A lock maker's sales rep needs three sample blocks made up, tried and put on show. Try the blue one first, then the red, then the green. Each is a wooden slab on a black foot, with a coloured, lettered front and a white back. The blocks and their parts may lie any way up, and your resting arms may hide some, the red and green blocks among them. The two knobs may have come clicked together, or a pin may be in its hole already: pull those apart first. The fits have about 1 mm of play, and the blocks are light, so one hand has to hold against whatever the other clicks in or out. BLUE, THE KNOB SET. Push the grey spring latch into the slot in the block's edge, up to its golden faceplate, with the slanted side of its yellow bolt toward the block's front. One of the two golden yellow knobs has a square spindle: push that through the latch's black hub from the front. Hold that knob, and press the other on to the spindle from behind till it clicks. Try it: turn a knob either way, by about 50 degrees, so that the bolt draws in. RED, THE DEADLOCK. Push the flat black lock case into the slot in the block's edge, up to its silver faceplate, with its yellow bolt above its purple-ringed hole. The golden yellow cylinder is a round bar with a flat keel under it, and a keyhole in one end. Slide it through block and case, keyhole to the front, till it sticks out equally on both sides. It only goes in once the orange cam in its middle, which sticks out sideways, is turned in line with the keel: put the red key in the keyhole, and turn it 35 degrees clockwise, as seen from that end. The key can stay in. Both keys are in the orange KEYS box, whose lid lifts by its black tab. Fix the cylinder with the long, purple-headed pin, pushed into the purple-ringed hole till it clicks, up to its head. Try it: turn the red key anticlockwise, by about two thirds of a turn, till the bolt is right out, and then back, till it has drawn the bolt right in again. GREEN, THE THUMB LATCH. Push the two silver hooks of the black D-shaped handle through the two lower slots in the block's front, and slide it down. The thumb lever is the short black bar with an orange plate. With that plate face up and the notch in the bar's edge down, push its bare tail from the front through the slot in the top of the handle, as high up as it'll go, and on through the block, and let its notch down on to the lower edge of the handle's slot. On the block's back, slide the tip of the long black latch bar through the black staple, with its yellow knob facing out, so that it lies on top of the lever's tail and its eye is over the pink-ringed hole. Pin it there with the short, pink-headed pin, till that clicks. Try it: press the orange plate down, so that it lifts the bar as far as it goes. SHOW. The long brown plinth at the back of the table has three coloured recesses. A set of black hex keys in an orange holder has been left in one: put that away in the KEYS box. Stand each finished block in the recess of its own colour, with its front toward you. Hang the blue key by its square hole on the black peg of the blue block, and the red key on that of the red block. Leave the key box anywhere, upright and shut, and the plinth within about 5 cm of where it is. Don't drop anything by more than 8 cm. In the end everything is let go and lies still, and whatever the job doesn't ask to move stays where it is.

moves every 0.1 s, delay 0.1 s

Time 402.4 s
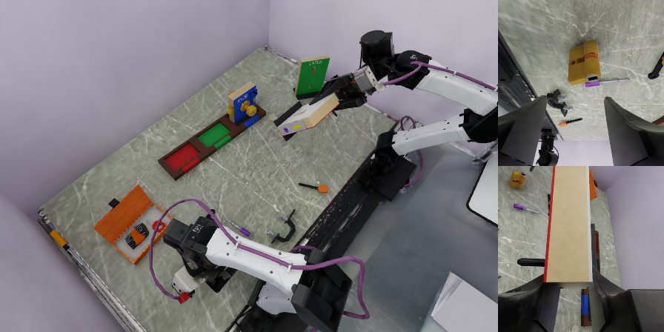C557 R544653391420522445445437554030 L488711312506600508423500564068

L496504505505481497500
L496504505505482498500
L496504505505482498500
L497505505505482497500
L496504504505482497500
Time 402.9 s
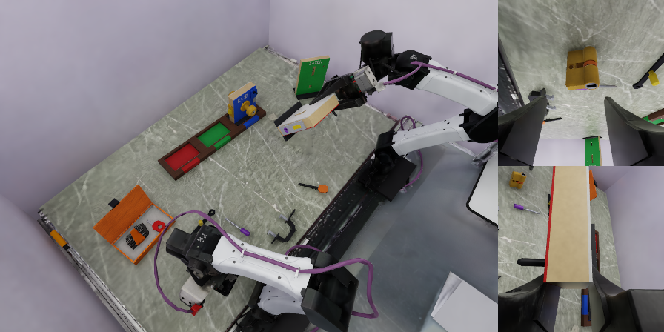C557 R544653391420522445445437554030 L488713311505599511412499547068

L496504504504483497500
L496503505504486498500
L496502506504489498500
L496501506504492498500
L496501505504495498500
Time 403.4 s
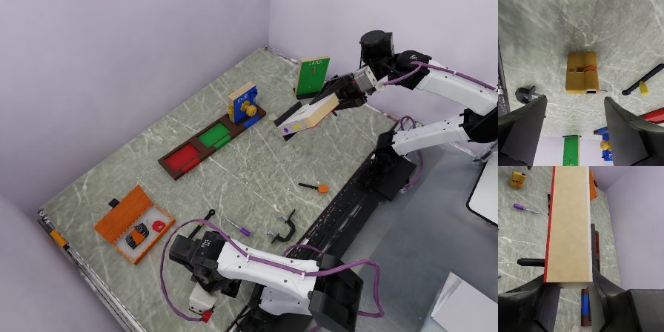C557 R544653391420522445445437554030 L488715311505599513405501532068

L497500506503497498500
L498500506503498499500
L498500506503498499500
L498500505503499499500
L499501503
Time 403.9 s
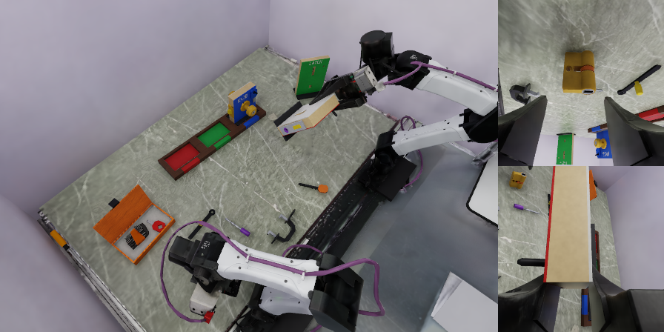C557 R544653391420522445445437554030 L487715312505599515404500528068

L500501502
hold
hold
hold
hold
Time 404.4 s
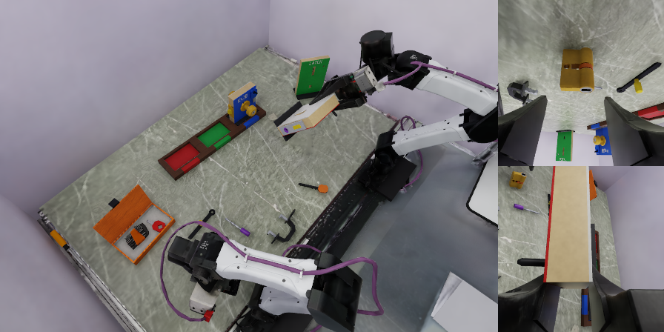C557 R544653391420522445445437554030 L487715312506598517404501528068

L501504501499501500493
L501507502499502500493
L501513505499504500494
L500515506499505500500
L499515507499505501500
L498513507499504501500
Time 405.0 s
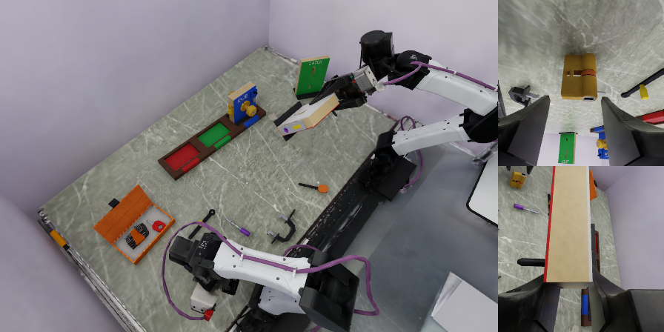C557 R544653391420522445445437554030 L488719313508598516405503530061

L497510506499503502500
L497509505499502502500
L497508504499502502500
L498508504
L498508503499502502500
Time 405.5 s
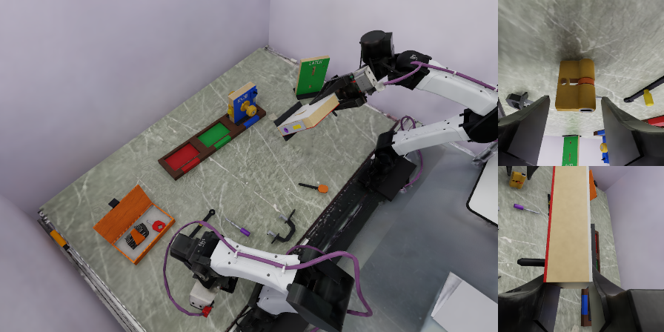C557 R544653391420522445445437554030 L488723315508598516406503533061

L499507503
L498505502
L498503501
L498501500
hold
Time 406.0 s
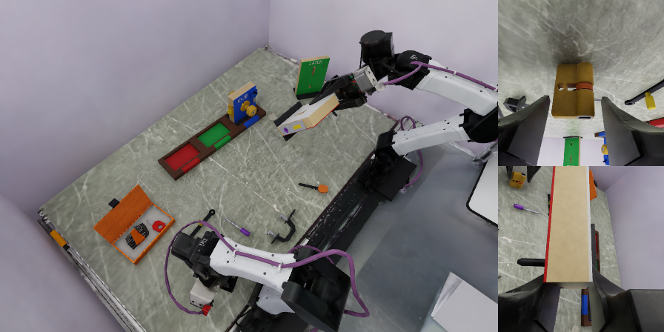C557 R544653391420522445445437554030 L487725316508598516406502534061

hold
hold
L500501500499501500460
L500500500499501500460
L499500499499501500460
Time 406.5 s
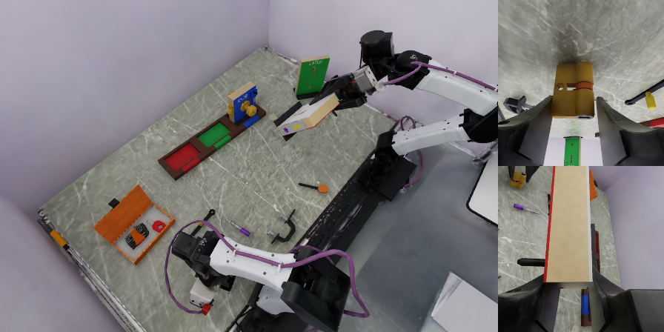C557 R544653391420522445445437554030 L488725317508598516406502535047

L500500499499501500460
L499500499499501501460
L499500499499501500460
hold
hold
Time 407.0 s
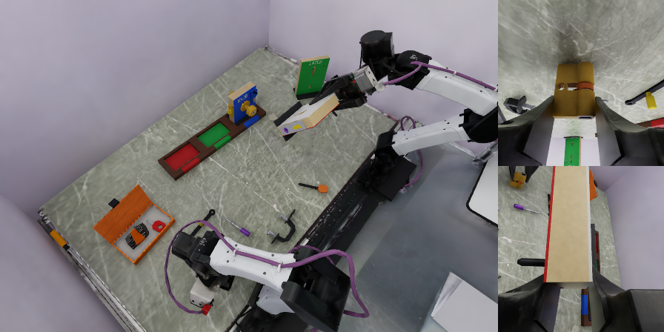C557 R544653391420522445445437554030 L488725317508598516406502535045

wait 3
R495503503498500499490 L499497499
R490506506497501497490 L499494499
R479514511493501493490 L499486501499501503490
R469520515489501489490 L499479502499502505490
R473516513490501491490 L499479503500502504490
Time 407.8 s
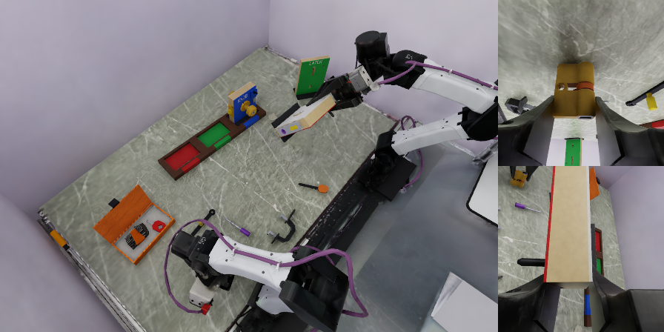C557 R541656392421524444442441557030 L488724316508599514407503536045

R473515513490501492490 L497480508503502508490
R474511512489501494490 L496484511504503511490
R473510512490501495490 L497487513504504512490
R471516514488501493490 L495489516505504515490
R471517514487501492490 L493492518506503516490
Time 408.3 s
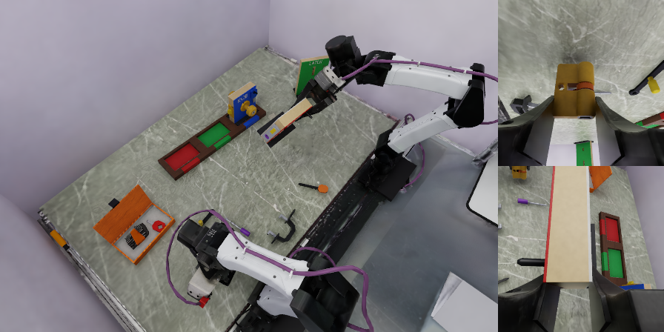C557 R531667398423529444437459566030 L488720318500599513410494544045

R474514512488500493490 L492494518506503515490
R474516513487500493490 L493496518507502515490
R475515512487500494490 L493495519508502515490
R476512511488500495490 L493495519509502514490
R477516511487500494490 L493491521511501514490
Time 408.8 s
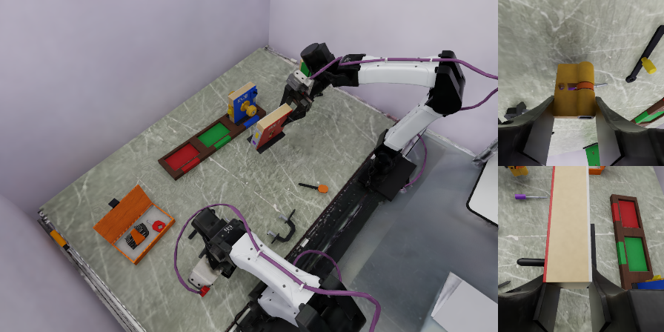C557 R522680404425533442435480573030 L488720323485597517417479552045

R478518511487500494490 L492490522512501515490
R480518510487500495490 L494489522512502514490
R482522510486500494490 L495487523513502514490
R483523509485500494490 L495485525514501514490
R484522508486499494490 L496485525515501513490
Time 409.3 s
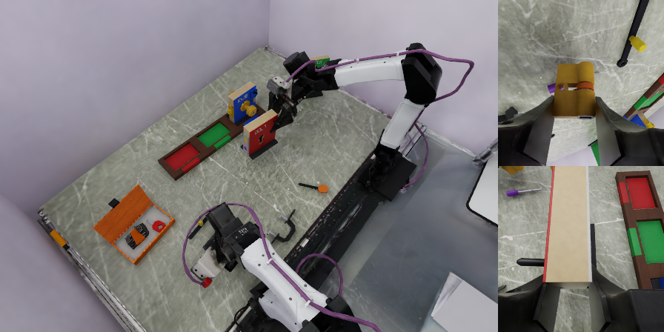C557 R515694409427535441437499577030 L488719329473593526425463555045

R485524508485500493490 L498482527517501513490
R486525508485500493490 L499478529520502514490
R489517505486499495490 L499478528519501512490
R491512503488499497490 L502473531522502513490
R493506501489498498490 L505469534525502513490
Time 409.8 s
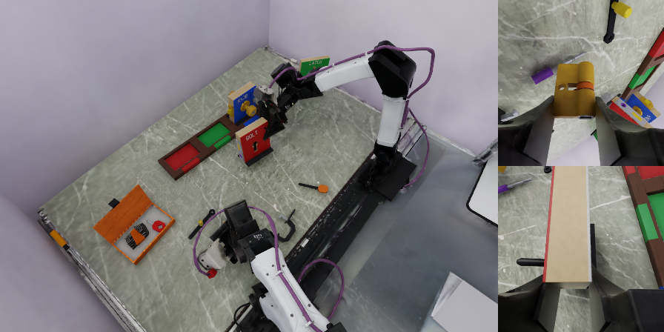C557 R511709413429537439441518579030 L491716336464584540435447554045

R494497499492497501490 L507467542527504513490
R496493498493497502490 L506464548528504513490
R498490497494497502490 L500466542524501510490
R499489496494497503490 L498467546522501510490
R500490496494497502490 L497470550520501509490
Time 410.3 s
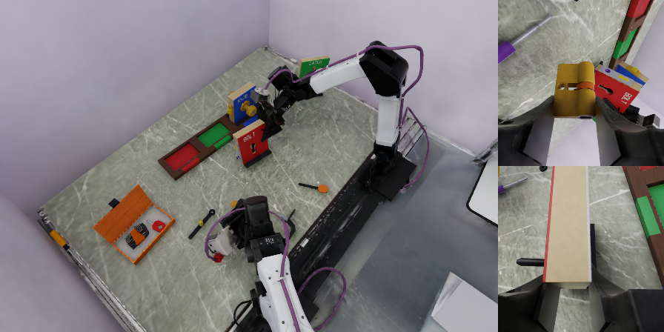C557 R509712414430536439443522579030 L496711348459570558448429548045

R500490496495497502490 L499472555519503510490
R501492496495497501490 L503470558521504511490
R500494497497497501490 L505466560522505512490
R501497498 L507462562524505512490
R502501498 L503461549522503509490
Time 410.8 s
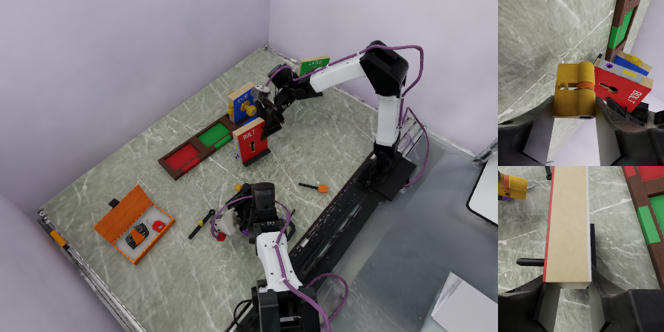C557 R508709414430531436440523577030 L499714363457564564458423548045

R503504499 L506460549524503509490
R503504499 L510457552526504510490
R502503500 L516461558526505510490
R501502500 L512462547523504508490
L511458544524503507490
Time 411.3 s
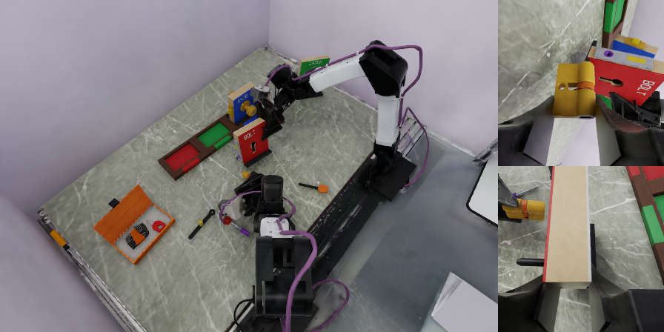C557 R509709413431531435440525576030 L505718376457555572470416546045

L510455540525502506490
L513460539524502505490
L513465534521502504490
L510463530521501504490
L507460528520501503490
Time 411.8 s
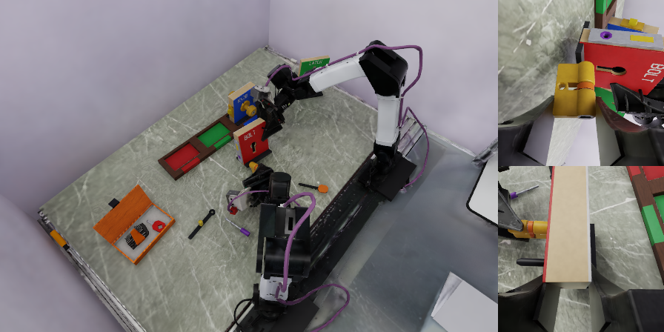C557 R509709413431531435440525576030 L510719385458545579477411539045

L506461525519500502490
L505463523518500501490
L506465521517500501490
L506468520516501501490
L506468519516501501490
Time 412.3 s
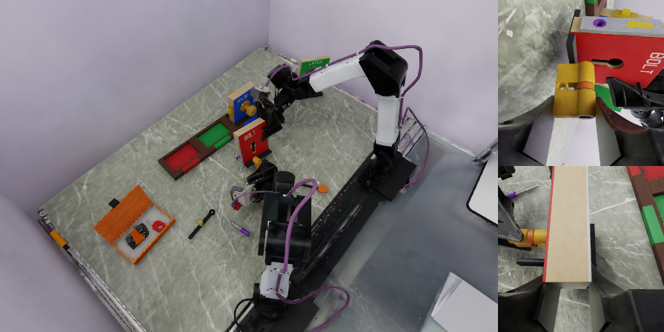C557 R509709413431531435439525576030 L513718389458539582480408534045

L505467518515501501490
L503466517515500500490
L502464515514500500490
L501465514514500499490
L501467513512500499490
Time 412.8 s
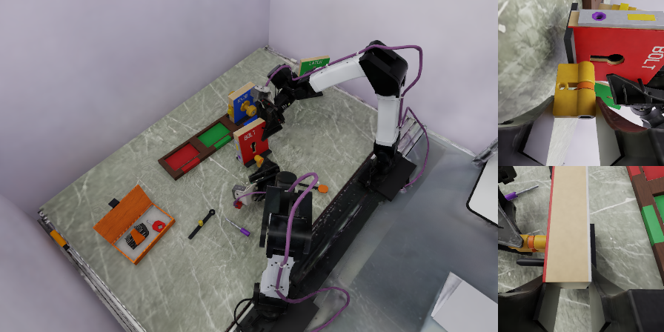C557 R509709413431531435439525576030 L514718390458536583482407531045

L501468513512500499490
L501470512511500499490
L500475508509500499490
L500483504507500500490
L500488501504500500490
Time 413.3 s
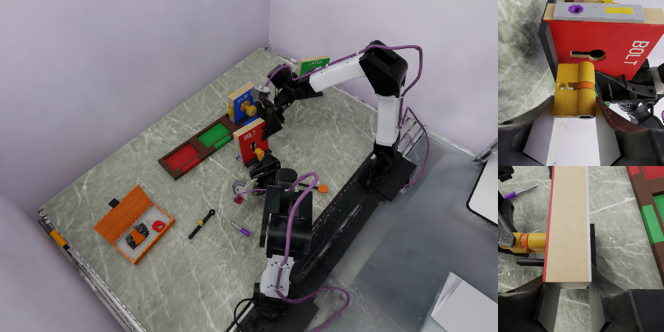C557 R509709413431532435440525576030 L514713393458530586482405524045

L500492500
L500497499
L500500499
L500504499
L500504499
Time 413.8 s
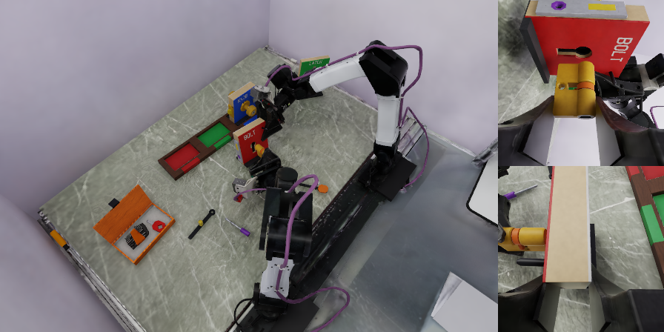C557 R509709413431532435440524576030 L514709394458526587482404520045

L500504499
L500504499
L500504499
L500504499
L500504499
L500504499
L497505501
L495504503498499501490
L495504503
L494505505498499502490
L493504508498498503490
L493504509499498503490
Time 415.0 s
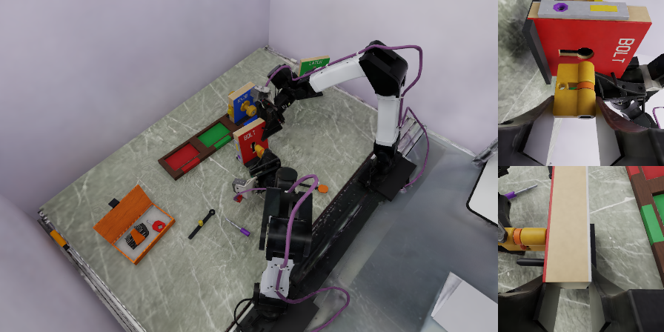C557 R509709413431532435440524576030 L514710394458527587483404521045

L494505508498498503490
L493507506498498503490
L493505504
L494505504
L495504503
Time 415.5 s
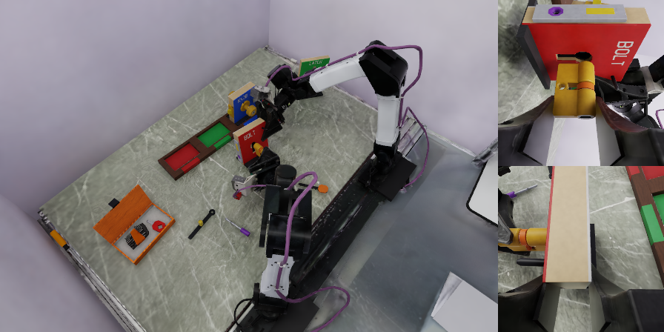C557 R509709413431532435440524576030 L513710396457527586485404522045

L495503503
L496503503
L496503503
L496502503
L497499502
L498497502
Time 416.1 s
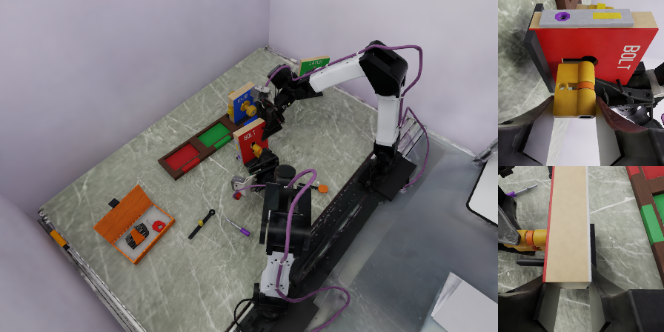C557 R509709413431532435440524576030 L512712396455528585486404524045

L500497501
L500498501
hold
hold
hold
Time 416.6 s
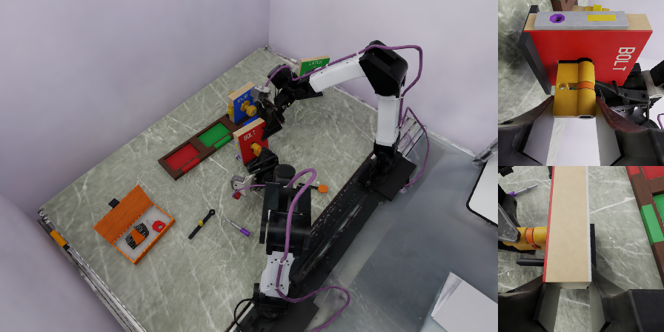C557 R509709413431532435440524576030 L511711397455526585486404522045

hold
L502501500499501500506
L503501500
L502502501
L501502501
L500503502
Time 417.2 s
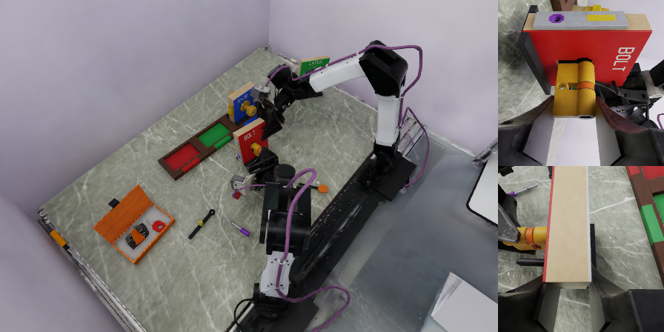C557 R509709413431532435440524576030 L511711397455526585486404522045

L499504502
L499504503
L499503504
L499502504
L499502505
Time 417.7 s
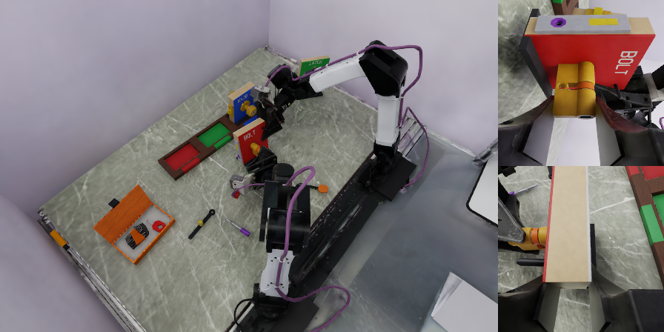C557 R509709413431532435440524576030 L510712398455527585486404523045

L499502504
L499501503
hold
hold
hold
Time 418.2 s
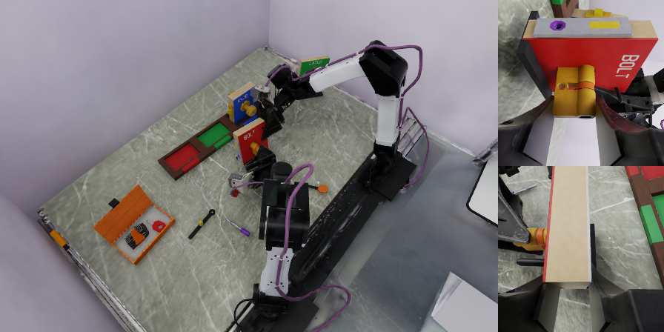C557 R509709413431532435440524576030 L510712399455527585486404523045

hold
L501501501
L500501501
L498502503
L496502505
L495503507
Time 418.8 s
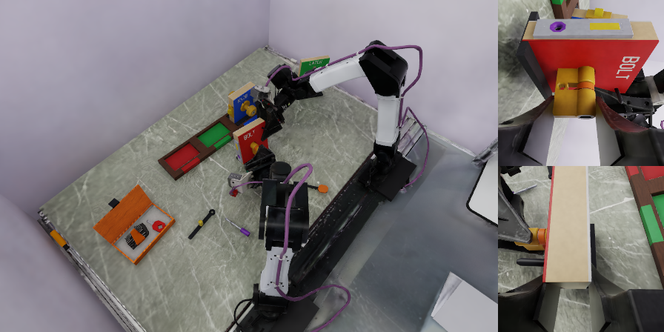C557 R509709413431532435440524576030 L509712399455527585486404523045

L495503507
L495503507
L496502506
L496502506
L497502504
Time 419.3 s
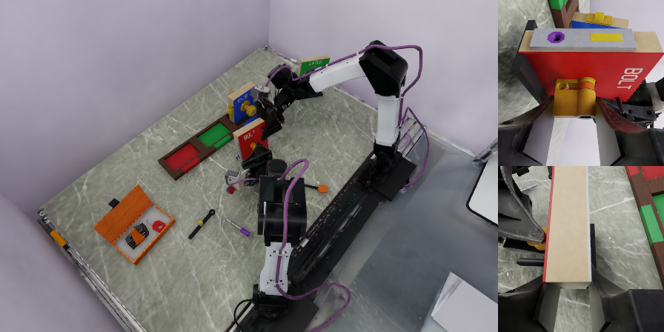C557 R509709413431532435440524576030 L507713402456527585486404523045

L498502503
hold
hold
hold
hold
L499501501500499500516
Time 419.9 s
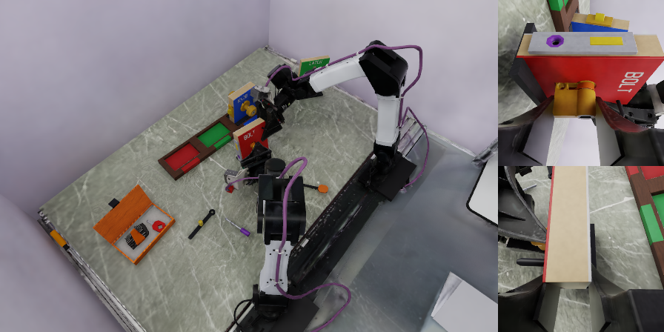C557 R509710414431532435440524576030 L507713403456527586486404523045

L500501500500499500516
L500501500500499500514
L500504498
R498498501 L500505497
R498498501 L500505497
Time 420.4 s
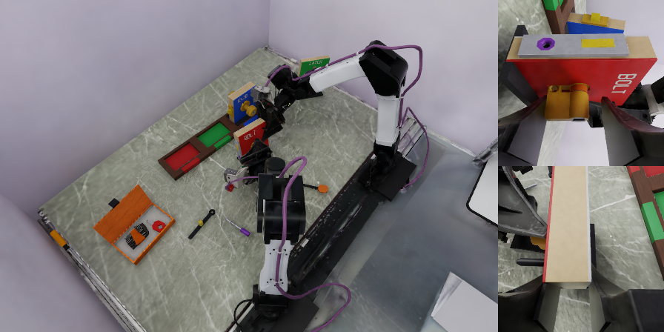C557 R510710413431532435440525576030 L506712404456525586486403521061

R498498501 L500505497
R498498501 L501505497
R498498501 L501505498
R498498501 L501505498
R498498501 L500505498
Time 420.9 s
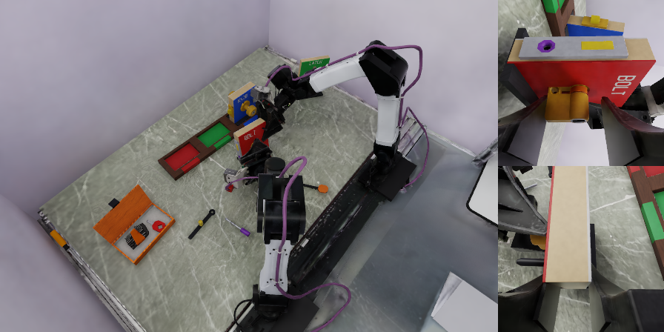C557 R510710413431532435440525576030 L506712404455525585486403521061

R498498501 L500504498
R498498500 L501504498
R498498501 L500504498
R498498501 L500503498
R499498501 L500502498
R498498500 L501502498
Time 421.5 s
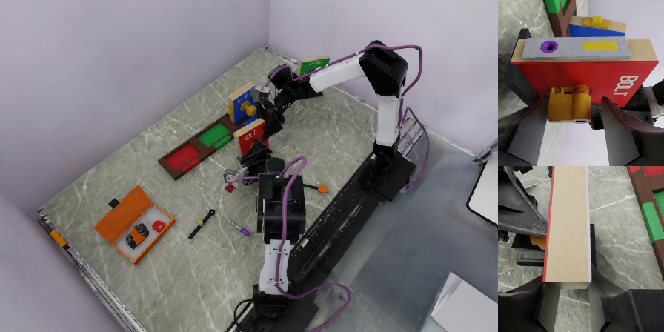C557 R510710413431532435440525576030 L506713404454526585486403522061

R498498500
R499499501
R499499501
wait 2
L503498498
L505498495500501500500
L506495485
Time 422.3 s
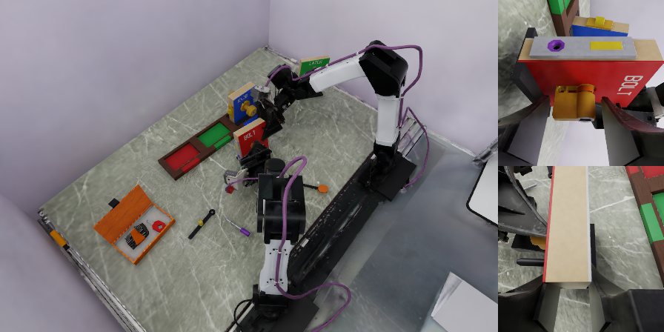C557 R509710414431532435440525576030 L506714403455527585485404523061

L505490477499501501500
L493484476496501505500
L480483478493500509500
L466484487488501514495
L457490490484502517495
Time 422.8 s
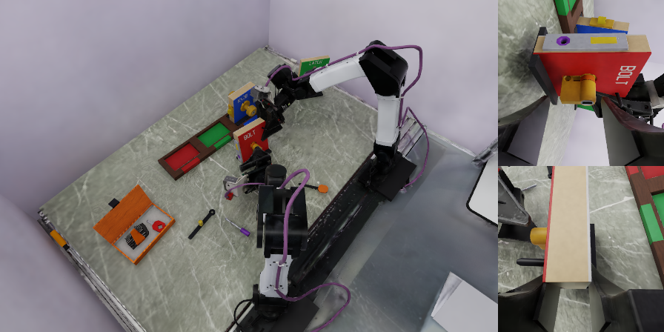C557 R509710414431532435440524576030 L504712395454530584488405527061

L469496494485503514500
L472494495484506513500
L472488497484507514500
L475482499488507512500
L469478494488507513500
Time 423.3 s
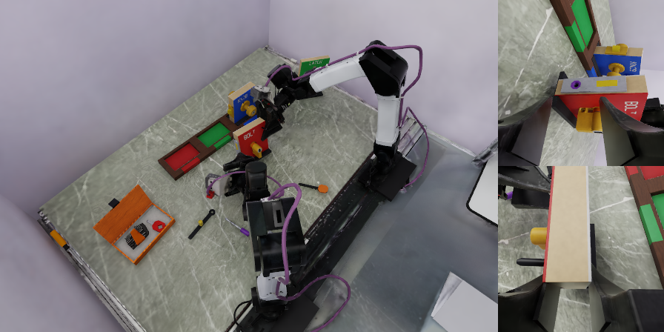C557 R509709414431532435440524576030 L489713389448539576501411546057

L471480490486508513500
L473482489486508512500
R497499498500500502490 L470478485487508512500
R493498496500499503490 L472477482486509511500
R490497495501499504490 L474478481486509511500
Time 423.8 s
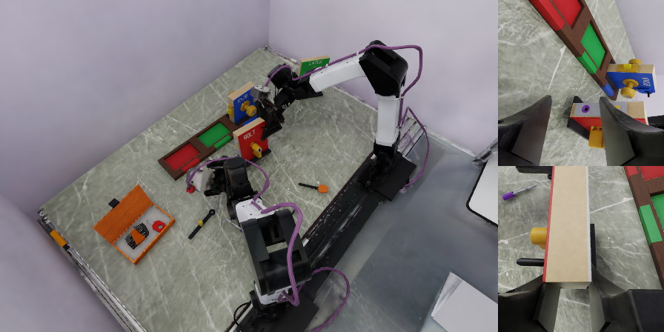C557 R509709414430531436440523577030 L477709383446546570512421561057

R483497492501498507490 L472479479485509511500
R475497488502497511490 L472482477484510511500
R474498489502497511490 L475486479485509510500
R472503487502497513490 L473492480484509510500
R471507487502497515490 L472496482483509511500
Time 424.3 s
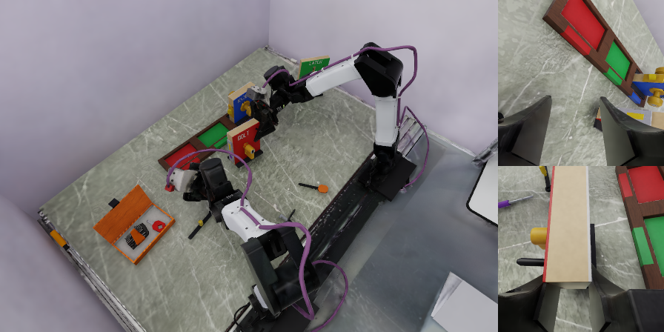C557 R502708411429526434436515575030 L464707373444555562521437574057

R474507489502498514490 L475496487486508510500
R481508490502499512490 L471500485485507510500
R487506492502500510490 L470506484483508509500
R491504495502501508490 L472505486484507508500
R495507497501501505490 L470505483484507507500
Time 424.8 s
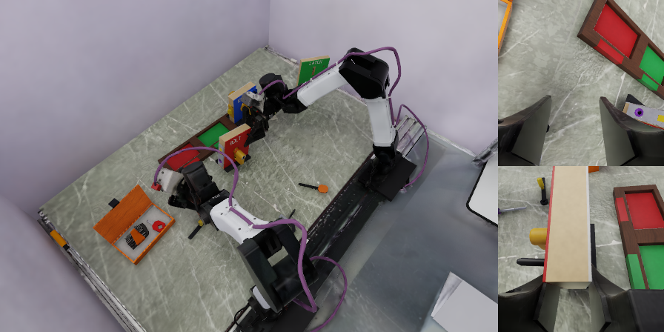C557 R494709408429516431431504572030 L454711364442562553530455584057

R498509497 L469504482483508507500
R500511498 L470502483485507507500
R501511499500503498490 L469504479484508506500
R501511499500503498490 L471504478484509506500
R501512499500504497490 L471503478485509505500
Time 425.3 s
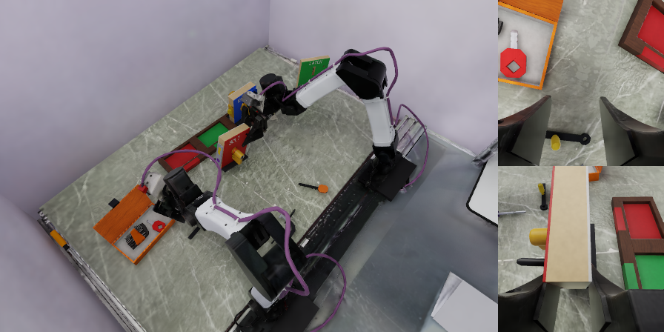C557 R493708407430513430430501571030 L445717355442570542535475590057

R500511499500504497490 L473501480486508504500
R499509501501504498490 L478500485488509504500
R497505503501503499490 L481498488490508503500
R497502505501503500490 L483497491492507503500
R498500504 L484495493494506502500
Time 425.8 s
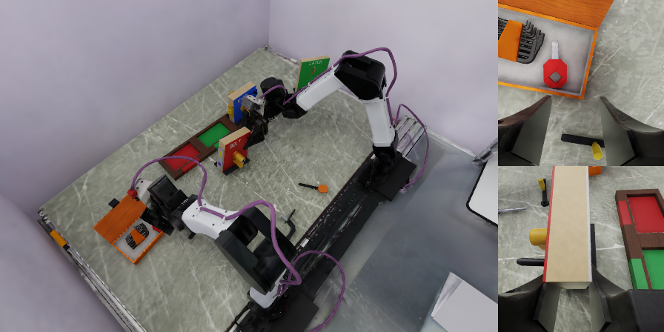C557 R494711406429515431431503572030 L437721345442575532540492591057

R498499503 L485494496496505502500
R499499502 L487493498497505502500
L487493498498505502500
L488493499498505502500
L487493498498504502500
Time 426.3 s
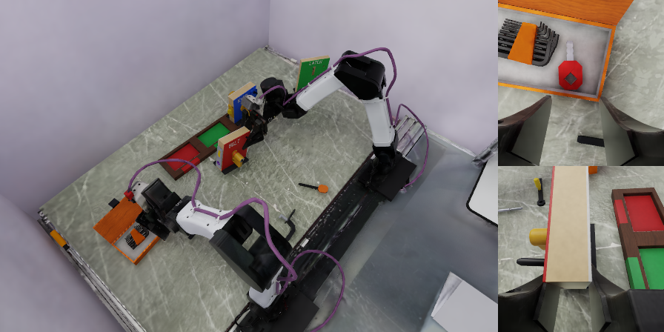C557 R493711406428515432432502573030 L435723342444578528543499590057

L488492500499504502500
L489492503500503502500
L490490504501503502500
L491490506502503502500
L491490506502502502500
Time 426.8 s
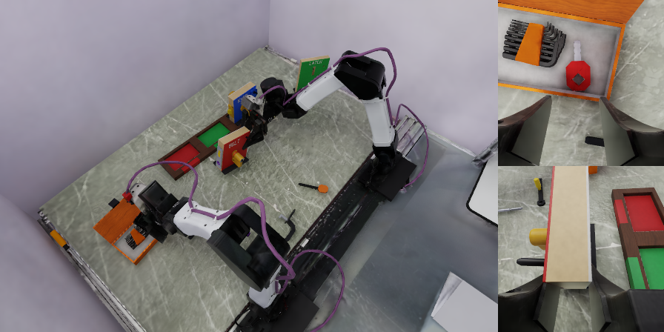C557 R493711406428515432432502573030 L434723340444578527545501589057

L491490506502502502500
L492491505502502502500
L496494503
L499498501
hold
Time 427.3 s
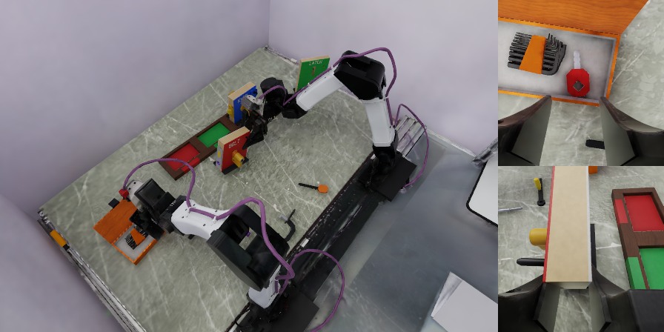C557 R493711406428515432432502573030 L432721341443577529546501589057

hold
hold
L500503502500499500495
L500506503500499500495
L498512504500498500493
